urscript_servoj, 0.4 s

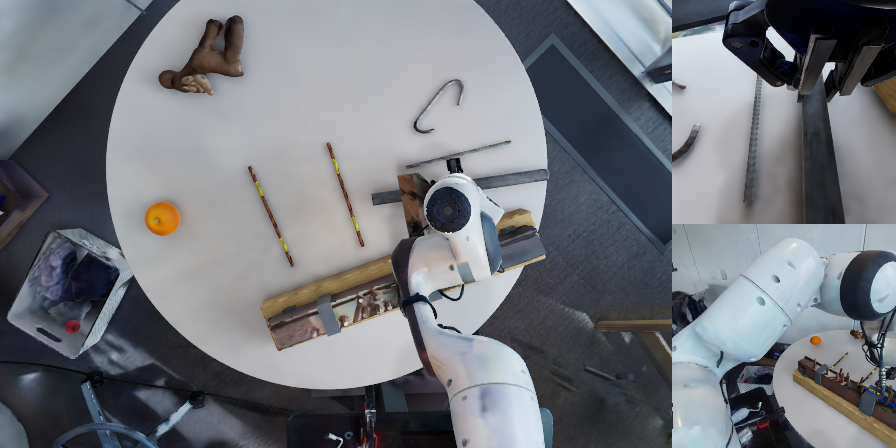R joints 7 54 -6 -88 -20 143 97, 702 -28 30, 5 -28 -96, -98 -20 1, 28. Camera 757 231 1100, -13 1 -99, 1 -100 -1
servoj([0.1182, 0.9494, -0.1119, -1.5352, -0.3490, 2.4939, 1.6927])
rq_move(175)

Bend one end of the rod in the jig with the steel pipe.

servoj([0.1363, 0.9770, -0.1231, -1.5073, -0.3346, 2.4826, 1.7471])
rq_move(254)
